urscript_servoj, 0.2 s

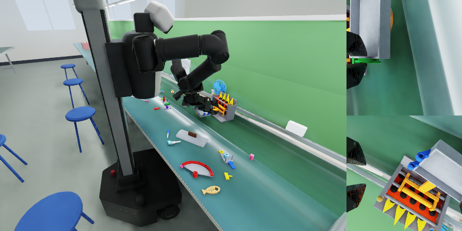R joints 77 -160 -35 -132 -58 71 -58, 452 -123 139, 83 23 -51, 31 57 76, 31. L joints 95 146 53 -120 -54 25 -68, 411 80 67, 49 4 -87, -7 100 0, 11. Camera -78 -940 647, 23 83 -51, 96 -27 0
servoj([1.3380, -2.7931, -0.6081, -2.3050, -1.0117, 1.2355, -1.0078]) # right
rq_move(169) # right
servoj([1.6593, 2.5540, 0.9252, -2.0920, -0.9386, 0.4424, -1.1947]) # left
rq_move(226) # left

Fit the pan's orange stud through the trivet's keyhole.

rq_move(168) # right
servoj([1.6842, 2.5690, 0.9341, -2.0958, -0.9427, 0.5009, -1.2380]) # left
rq_move(255) # left
